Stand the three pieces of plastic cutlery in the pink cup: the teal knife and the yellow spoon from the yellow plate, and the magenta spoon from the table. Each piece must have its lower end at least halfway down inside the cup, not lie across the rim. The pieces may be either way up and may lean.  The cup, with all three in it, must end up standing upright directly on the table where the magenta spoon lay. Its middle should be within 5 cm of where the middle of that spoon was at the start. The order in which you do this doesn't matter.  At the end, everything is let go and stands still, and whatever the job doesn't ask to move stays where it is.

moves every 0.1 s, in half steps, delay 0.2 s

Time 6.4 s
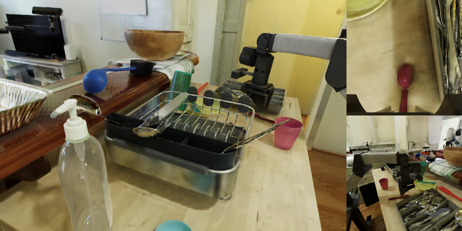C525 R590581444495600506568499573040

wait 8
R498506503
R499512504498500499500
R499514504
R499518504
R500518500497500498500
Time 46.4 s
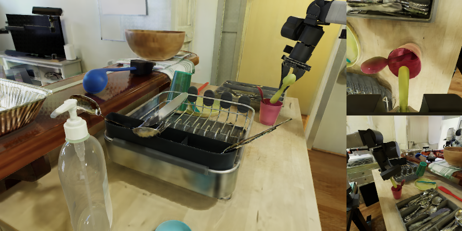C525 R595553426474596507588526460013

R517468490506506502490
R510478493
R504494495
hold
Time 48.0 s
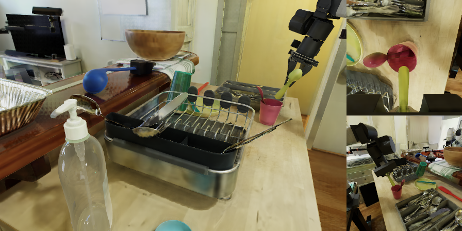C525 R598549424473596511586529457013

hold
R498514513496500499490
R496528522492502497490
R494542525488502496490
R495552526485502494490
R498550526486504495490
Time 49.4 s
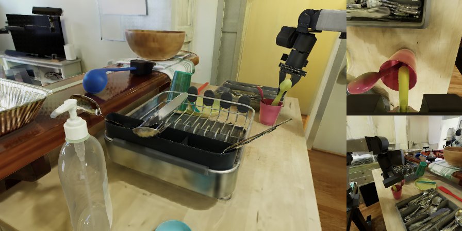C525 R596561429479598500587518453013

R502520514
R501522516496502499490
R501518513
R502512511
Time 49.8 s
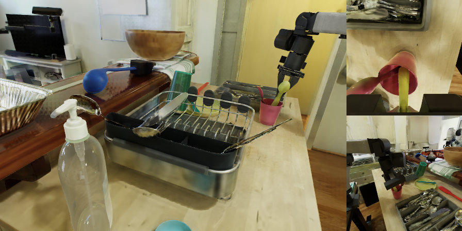C525 R596562430480598499586517453013

R500508510
R500506510
R500506510
R500506510
R501506508
R500506507
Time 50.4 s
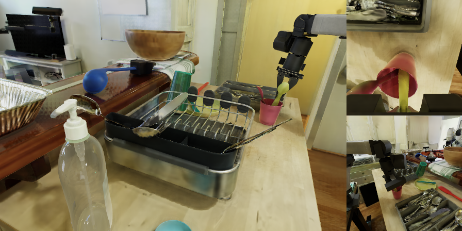C525 R596563431480598498586516452013

R499502504
R496500502
R496500502
R496500502
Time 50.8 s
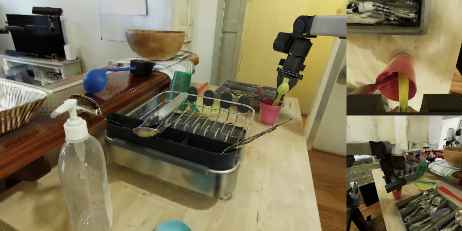C525 R597564431481598497586516452013

hold
hold
hold
hold
hold
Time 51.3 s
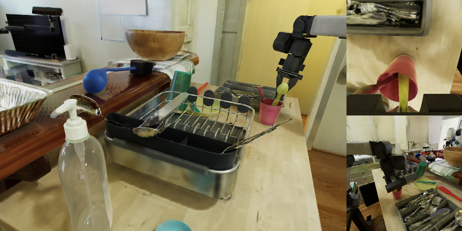C525 R597564432480598498586516452013

R500500497497500500522
R500500497497500500522
R500498497497500500521
hold
hold
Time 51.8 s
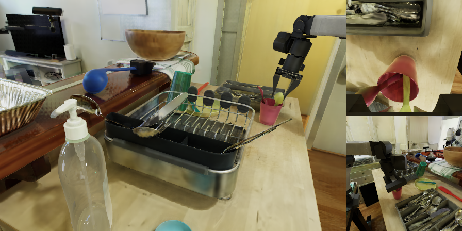C525 R596564432480598498586517452036

hold
R502500497
R502500497
R504500495
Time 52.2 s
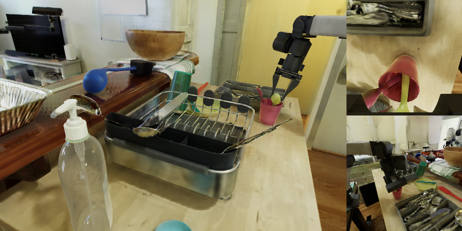C525 R596564432479598498586517452034

R502500497
R505476511515500503500
R507450528530502507500
R481440533544496508500
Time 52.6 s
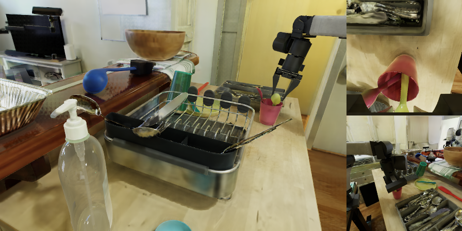C525 R596564432480598497586516452034

R451430536557488510500
R425434532561482508500
R405444525558478505500
R406456520552480503500
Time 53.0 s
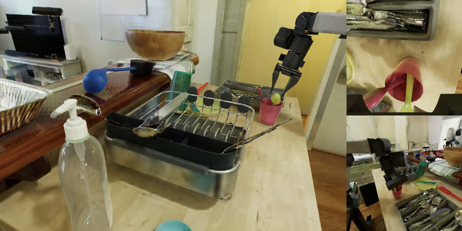C525 R592560435477597510587525457034

R413466528549484504500
R416478537548486503500
R418484541544488500500
R412494549546488501500
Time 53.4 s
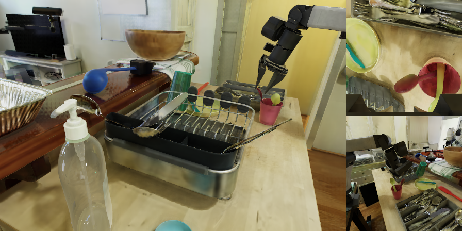C525 R578556434473593524591533475034

R408506554544486500500
R417512553543488499500
R416510560544488500500
R417506566548488503500
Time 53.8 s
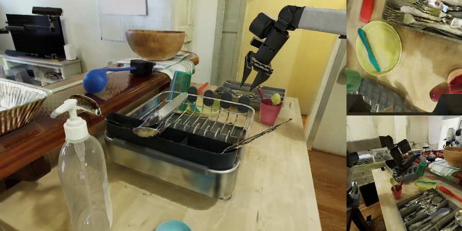C525 R565557438470588537592536488034

R419500567548490503500
R419502570549490504500
R417504573549490504500
R421504571548490505500
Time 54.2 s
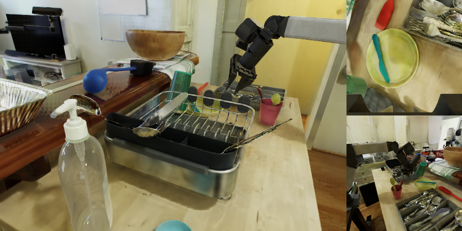C525 R554561445467581548593537500034

R420506573548490505500
R420506573548490505500
R421502571548490505500
R419506570548490505500
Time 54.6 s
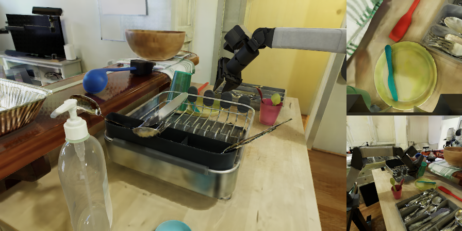C525 R544566453463572559592537512034

R421506564547490507500
R427504558545492506500
R441496546538494506500
R451494536534494505500
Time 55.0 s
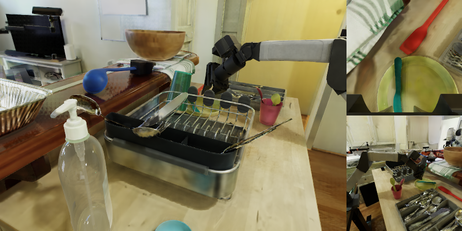C525 R534573461459561567591535524034

R459492529528496506500
R462494524526496505500
R467502518522496504500
R471508513519498501500
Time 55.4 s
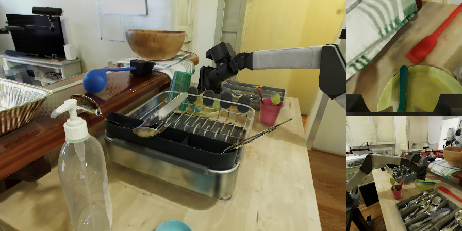C525 R530575465456554572589533530034

R473512510517498500500
R477516508516498499500
R478518506513498499500
R479520505513500499500
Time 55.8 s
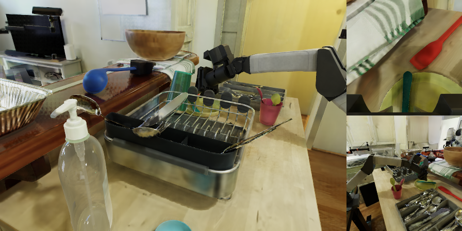C525 R527576467454549574588532534034

R483518503511500498500
R486516499510500497500
R488514496507500498500
R491514496507502498500
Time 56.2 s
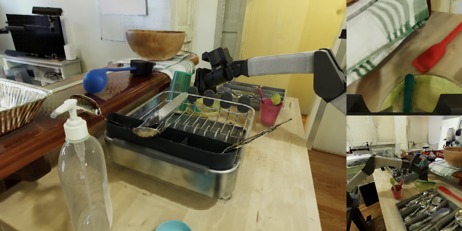C525 R526577468453547575588531536034

R491514496506502499500
R491516496506502499500
R492516494
R495512496
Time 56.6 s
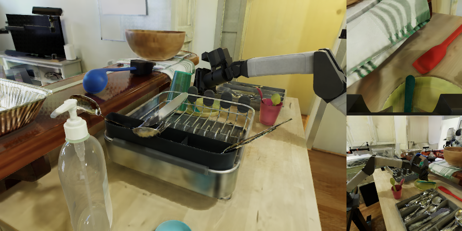C525 R525577468453545576588531536034

R500508500
R505502504
R505502504
R503498502
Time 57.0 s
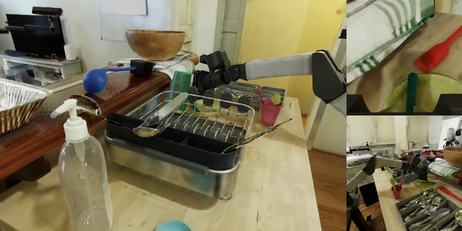C525 R524579467453545576588530536034

R503496502
R503496502
R502496501
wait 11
R503508500498500499500
R503518500498500496500
R503520500
R503528500496500495500
R503534500496500495500
R503538500495500494500
R501544498495500494500
R502548497493500492500
R502548497495500494500
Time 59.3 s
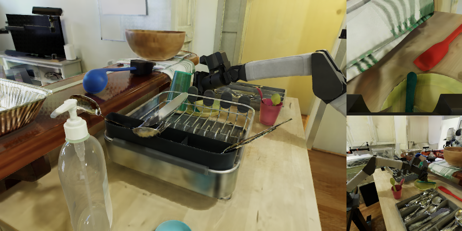C525 R524580467454546576588529536034

R501540498495500494500
R503532500496500495500
R503530500496500495500
R501526498
